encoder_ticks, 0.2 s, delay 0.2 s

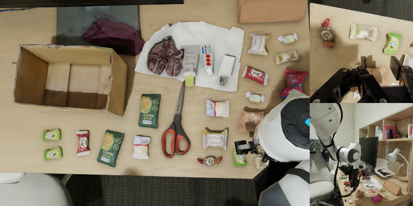R joints -74 34 71 -135 -47 134 33, 480 -2 86, -5 1 -100, -1 100 1, 43. Camera 469 132 868, 19 12 -97, -14 -98 -15
1204,2439,2861,507,1518,3572,2418,43

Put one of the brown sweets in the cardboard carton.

1120,2428,2871,473,1477,3620,2364,44
